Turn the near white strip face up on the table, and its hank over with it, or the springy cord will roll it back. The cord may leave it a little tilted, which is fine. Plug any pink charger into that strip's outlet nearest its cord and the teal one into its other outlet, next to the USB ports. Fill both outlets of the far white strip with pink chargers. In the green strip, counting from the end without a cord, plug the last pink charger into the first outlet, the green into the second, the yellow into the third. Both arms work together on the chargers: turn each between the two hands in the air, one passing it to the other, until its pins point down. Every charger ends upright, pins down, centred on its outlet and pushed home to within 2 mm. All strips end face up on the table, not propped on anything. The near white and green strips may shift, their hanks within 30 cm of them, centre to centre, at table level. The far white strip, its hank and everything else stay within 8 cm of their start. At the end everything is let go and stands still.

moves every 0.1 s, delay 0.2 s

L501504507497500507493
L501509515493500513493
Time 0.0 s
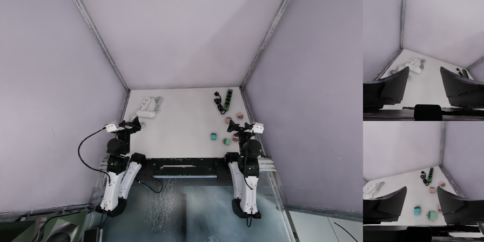C559 R577662346514494599597522487083 L421657350490490599596473507083

L502516526488501524495
L502520533485502531500
L503523537484505538500
L504523539484508542500
L502523540486511544500
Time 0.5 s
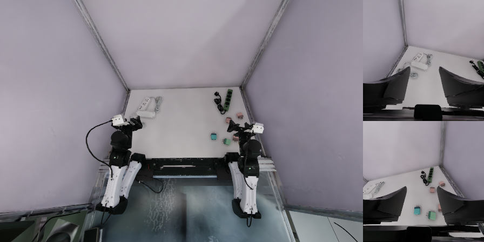C559 R577662346514494599597522487083 L420664357490505599599495511077

L499523540486512545500
L498525540487515545500
L498525539488517545500
L498526538489520545500
L497527537490522544500
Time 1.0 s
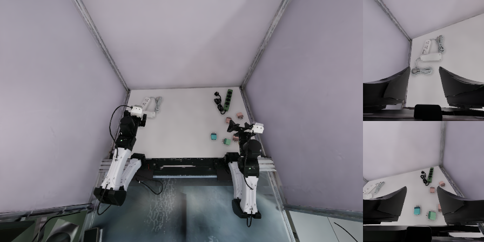C559 R577662346514494599597522487083 L419680371494531595589545491077

L497529536491525543500
L497532535491527542500
L498534534492530540500
L500538533492532538500
L501539529493533535500
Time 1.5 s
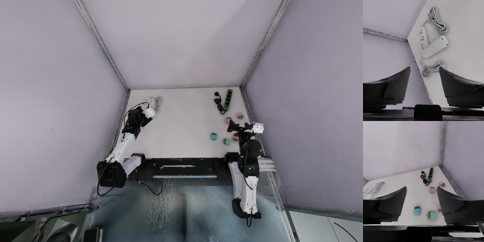C559 R577662346514494599597522487083 L415698383498554584550573454077

L502539527494533533500
L503531522497530527500
L503524519499527522500
L502508514502519514500
L502496512505513508500
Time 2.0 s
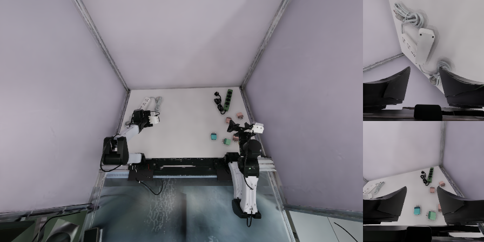C559 R577662346514494599597522487083 L414718391504570571500571430077

L502489509506507503500
L501488508506504501500
L500490506505503500500
L500491505504502499500
L500492504504501499500
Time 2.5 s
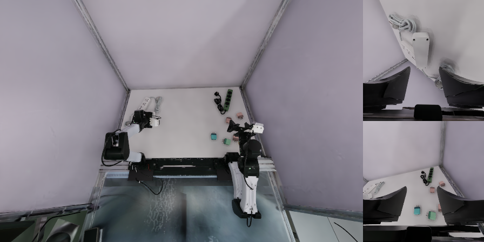C559 R577662346514494599597522487083 L414720394506571570484570430077

L501493503
L501494502
L501496501
L500497500
L500498500
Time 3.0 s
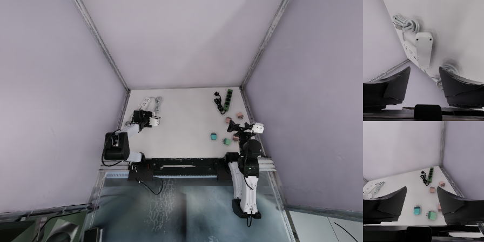C559 R577662346514494599597522487083 L414719395508569572484572433077

hold
hold
hold
hold
L500505503
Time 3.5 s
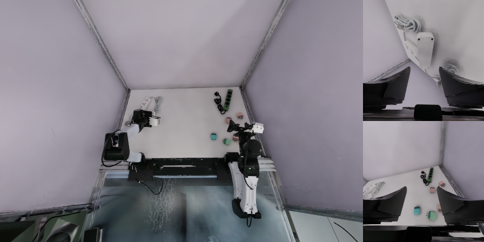C559 R577662346514494599597522487083 L414718395508568573484573434077

L501509507
L502516514501500500500
L502524518
L502522516
L503516517
L503509518
L504508519
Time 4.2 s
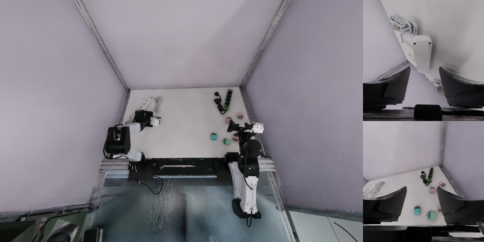C559 R577662346514494599597522487083 L414724399508568572484573433077

L503507519
L503502520503500500500
L503499520504500500500
L503500518503500500500
L504501517502500500491
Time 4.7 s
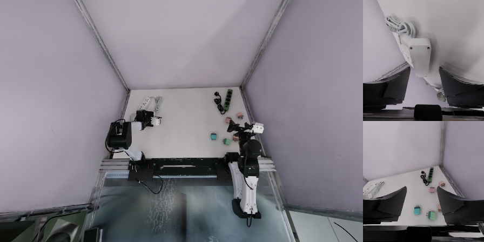C559 R577662346514494599597522487083 L414728402508568573484573433077

L504501517501500500491
L504500515501499500494
L504499512
L504499509
L503500508
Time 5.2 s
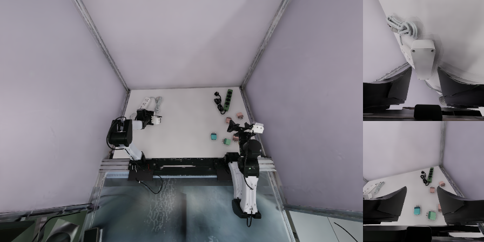C559 R577662346514494599597522487083 L414729405508567574484574434068

L502500508
L502500508
L502500507
L500500504
hold
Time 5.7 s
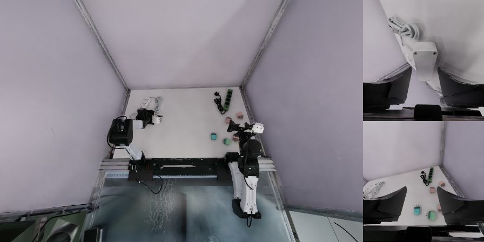C559 R577662346514494599597522487083 L415729406508567574484574435068

hold
hold
hold
R490492505499495504500 L500500500500501500462
R480484511498489508500 L500500500500501500462
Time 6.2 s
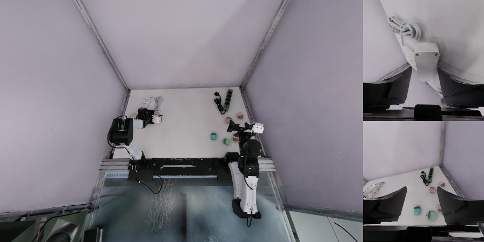C559 R577662346514494599597522487083 L415728407507567574484574435068

R465472520496482513500 L500500500500501500472
R457462525495479518500 L500499500501501500481
R446454531494476523500 L500499500501501500481
R440449534493474526500 L501499500501501500481
R433450536492473528500 L501494499
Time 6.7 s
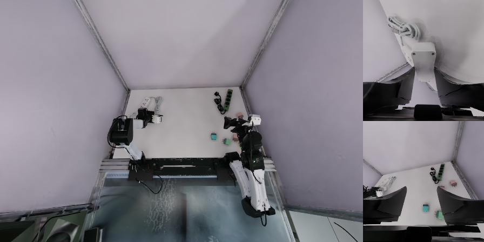C559 R567657352496504600595531503083 L415729407507567574484574434049

R428452536490471529500 L502489497
R423457534488471529500 L501479494
R422459532487471529500 L501468492
R420464530486472529500 L500455490
R420469528484473528500 L500446490
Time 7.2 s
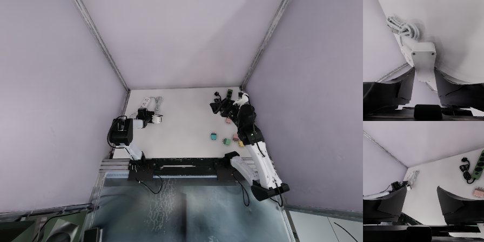C559 R543644368462518591578559521083 L415728406507568573484573433049

R419475525482474527500 L500440489
R419478524480474526500 L500437487
R419484520479475524500 L500436484
R420488518478475523500 L500437483
R421497514476476521500 L501439481
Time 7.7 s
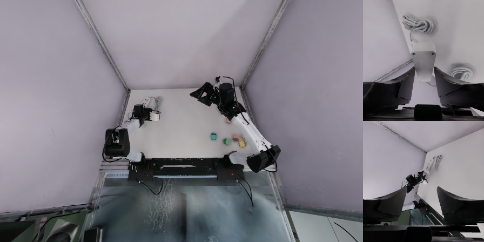C559 R513643384432528568552583519083 L415710403508567574484574435049

R422504511474476520500 L502440480500501499490
R425511506473477518500 L512445479505503494490
R427514503473477516500 L522448479510505488490
R434516498474479514500 L534452477516510481490
R441516496476481512500 L544453477520513476490
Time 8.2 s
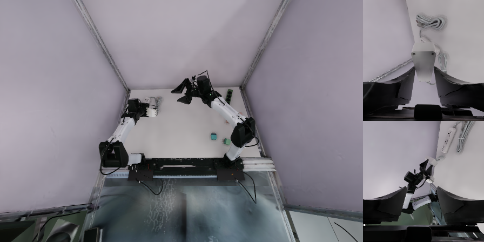C559 R483653393412531536532595496083 L416690398510565575486576436049

R453513492479483510500 L549457473522517474490
R460509492482485509500 L552458472523520473490
R476498493489490508500 L552454469524522473490
R488488494495493507500 L551450467525524474490
R497482495500496506500 L548451463524525476490
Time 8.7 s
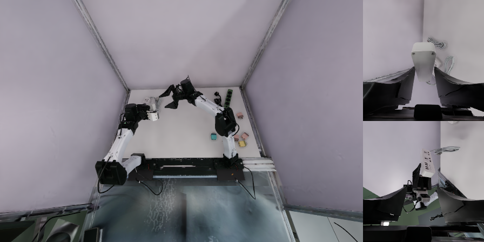C559 R462667394405531508527592472083 L430681388537546581501587451049

R499479496502497506500 L545453460524526478490
R500481497503498505500 L538459463521523483490
R500483498503498504500 L532465466518520486490
R500485498503498503500 L522471478514514491490
R500487498503499503500 L512477487512509495490
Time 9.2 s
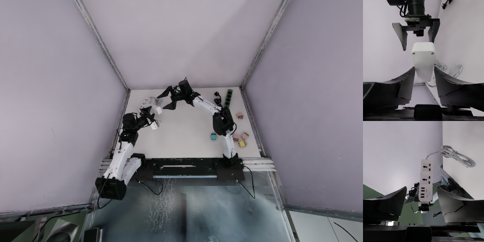C559 R459667393404528503526591468083 L446672376565517574515593466049

R500492498 L506482494509504497490
R501497499 L503486497508502499490
R502499499 L502488498508501499490
R502500499 L501488498508501499490
R501500498 L501489498507501499490
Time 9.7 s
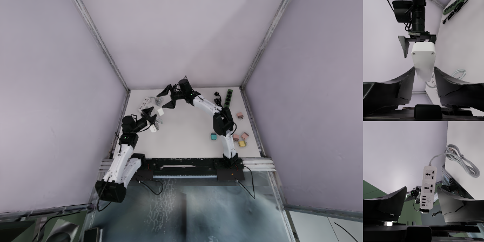C559 R459664393403525503523593471083 L450669373572509569518593469049

R501500498 L501490498506501500490
R501500499 L501492499504500500490
R502500499 L500496500
hold
hold
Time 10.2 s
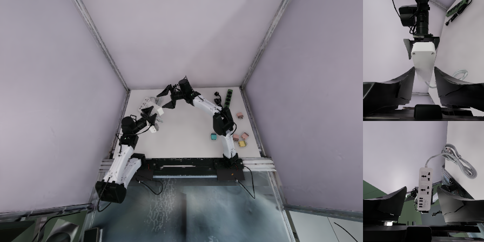C559 R459664392403525503523593471083 L450666373573504569519595475049

hold
hold
hold
hold
hold
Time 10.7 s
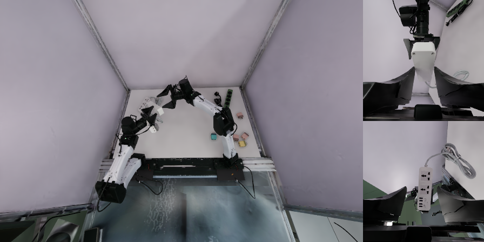C559 R459663392403525503523593471083 L450665373573504568519595475049

hold
hold
hold
hold
hold
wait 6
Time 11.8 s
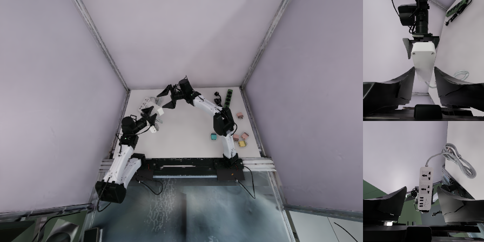C559 R459663392403525503523593471083 L450666373573504569519595474049

hold
R496504499498499499500
R493506497496498499500
R487510494494497499500
R482514492492496499500
R477515490492496500500
R476515492493496499500
R480514495495497500500
R483509499497499500500
R486507500
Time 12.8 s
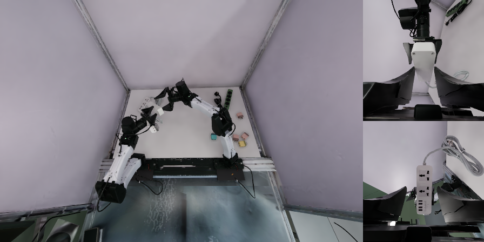C559 R454665388403526498525591466083 L450666373573504569518595474049

R486507501
R485507501
R485507501
R485507502
R487507504
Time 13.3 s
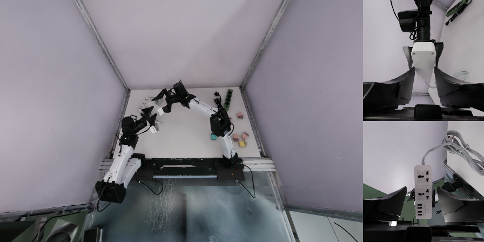C559 R451666385403526497525590464083 L450666373573504569518595474049

R490507505
R492507506
R493508506
R493508506
R493508506
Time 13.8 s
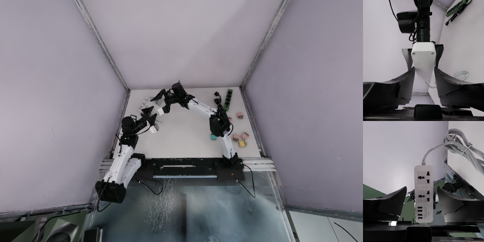C559 R449666385403526497525590464083 L450666373573505569518595474049

R494507505
R496505502
hold
R499497499
R500496500
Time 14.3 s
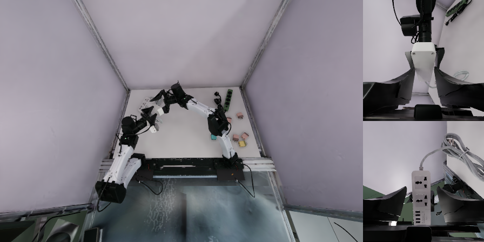C559 R448669386404526497525589463083 L450666373573505569518595474049

R500497500
hold
hold
hold
hold
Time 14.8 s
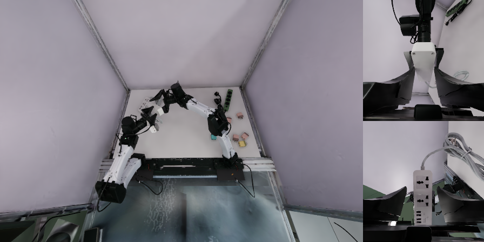C559 R447668386403525497525590464083 L450666373573505569518595474049

R501501500500499500460
R501501500500500500460
R501500500500500500460
R501500500500499500481
R501500500500500500482
R501500500500500500481
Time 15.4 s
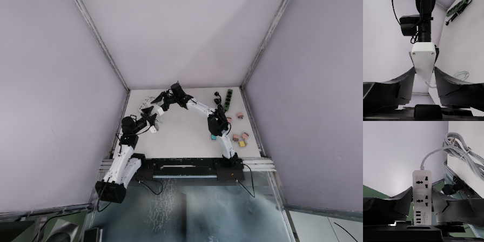C559 R447668386403525497525590464048 L450666373573504569518595475049

L500500499500501500521
L500500499500501500521
L500500499500500500519
L501508500497500500500
L501509500497500500500
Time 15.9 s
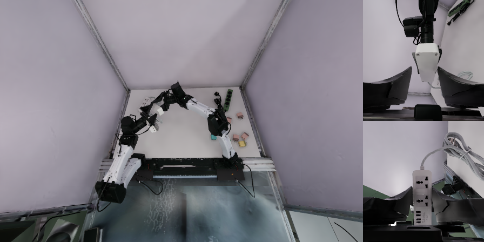C559 R447668386403526497525590464048 L450663373573502569518596478068

L500509500497500500500
L500509500497500500500
L495509495497500500500
L489509491497500500500
L480509483496500499500
L472511479494499499500
L470514486487496495500
L476524494476495490500
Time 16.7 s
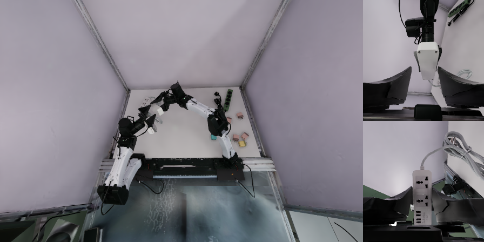C559 R447668386403526497525590463048 L446661370572500570519596481069

L481531507464492483500
L480532517457487478500
R498502502503503497490 L478532520453482476500
R496506504507505494490 L473536521451476475500
R494513506512509489490 L471539516451472475500
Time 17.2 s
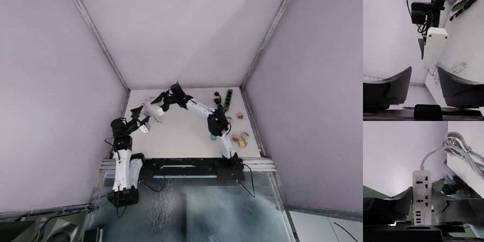C559 R447668386403526497525590464048 L437662369565507576531589466069

R494515509517512484490 L470541511452470476500
R496516509522514480490 L470541505453468477500
R499513510525514477490 L471540501454467478500
R507511511527513475490 L472539496455466480500
R514508512528512473490 L473539492456465481500
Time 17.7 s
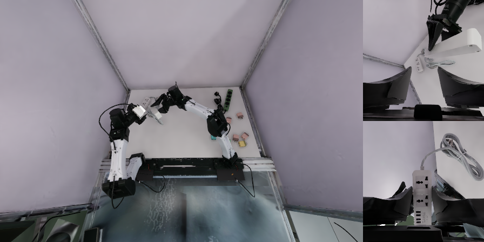C559 R445678387410542511538588472048 L428670374544532584564554446069

R521503512528510472490 L474539486457463483500
R526499511528509471490 L474535481458461485500
R530491509528506471490 L475532478460461488500
R533487508528505470490 L475530476462461490500
R538481506527503469490 L478527474467466493500
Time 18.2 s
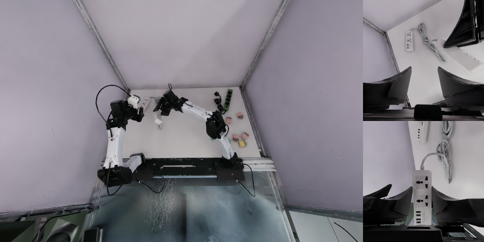C559 R449691388432566533567574490048 L420678373521563575590517461069

R542478505526503468490 L482523474471470495500
R548476504525502466490 L488517477479479497500
R552475504524502465490 L493512481486486498500
R553471503523502466490 L497510484490492499500
R553469502522501467490 L499508487493495499500
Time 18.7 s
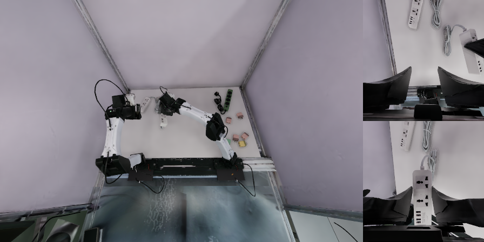C559 R457694388458576551589545507048 L415682369503581558599503490069

R548465502520501472490 L500506489494497499500
R542461503518501476490 L500506491494498499500
R532462504515502484490 L501505492495498499500
R524464505512502491490 L501503495497499500500
R518467504510503495490 L500502498
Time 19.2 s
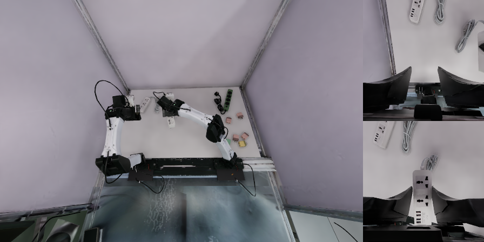C559 R470695386483577562598509515048 L415683366501584554600502495069

R515469504508503498490
R513470503508503499490
R512470503507503499490
R510471503507503500490
R507477503506502500490
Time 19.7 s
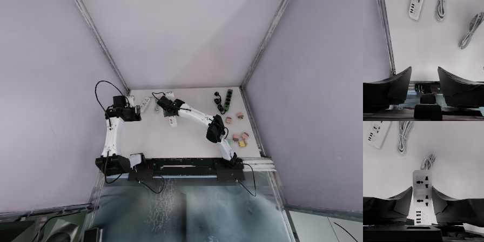C559 R472693387488575565599502516048 L415684365501586552600502495069

R504489502504502500490
hold
R499508500
R498510500
R497509500
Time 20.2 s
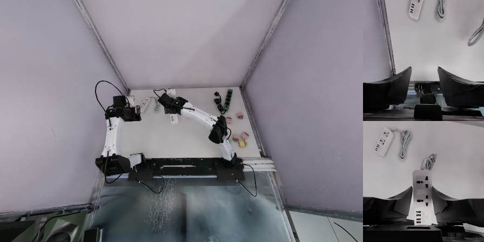C559 R475684388489570571599502514048 L415684365501586552600502495069

R497509500
R498509500
R498509500
R498509500
R498509500
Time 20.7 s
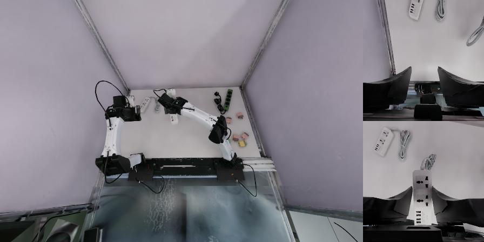C559 R475684388489570571599502514048 L415684365501586552600502495069

R498508500
R498508500
R498505500
R499502500
hold
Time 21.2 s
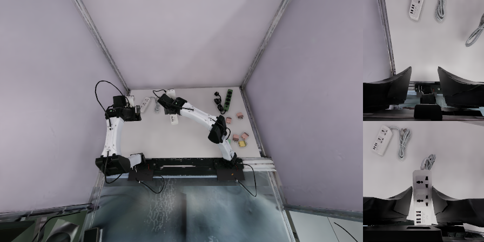C559 R475685388490571570599501514048 L415684365501585552600502495069

hold
R499505500
R499510500
R499520500
R498524500
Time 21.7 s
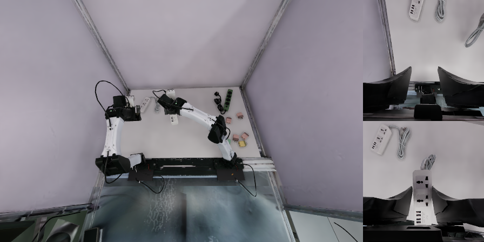C559 R475687388490571570599500514048 L415684365501585552600502495069

R496523501501500504490
R493519502502500506490
R488512502503500507490
R486511501503500507490
R484512499502500506490
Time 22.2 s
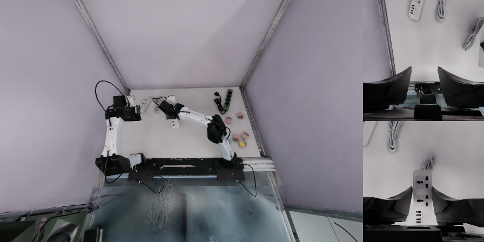C559 R475702387493573568599497514048 L415684365501585552600502495069

R483518497502500504490
R483523497501500503490
R483529498
R484532498
R485532499
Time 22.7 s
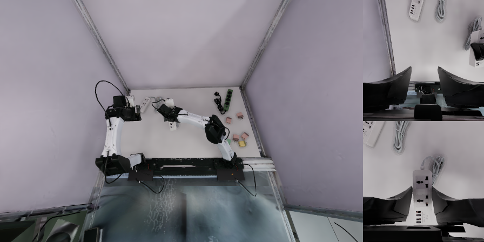C559 R470707386488571569599502515048 L415684365501585552600502495069

R487531499
R488529499
R489525500
R490522501
R490518502
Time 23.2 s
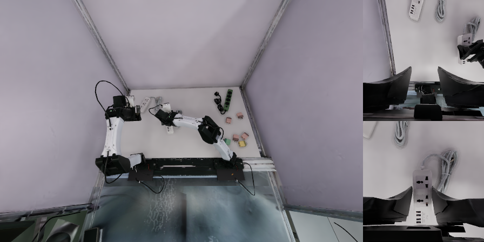C559 R463719385487572568599502516048 L415684365501585552600502495069

R490514503
R492509504
R492506504
R493505503
R493505503
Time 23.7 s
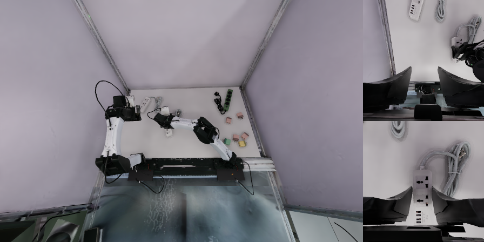C559 R460727384488572568599501516048 L415684365501585552600502495069

R494505502
R494506502
R493506502
R494504502
R495502502
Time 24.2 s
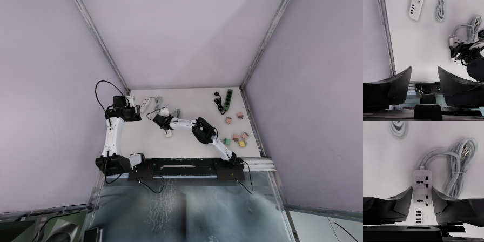C559 R459730384489572569599501515048 L415684365501585552600502495069

R496499502
R497498503
R497498503
R498499502
R498499502
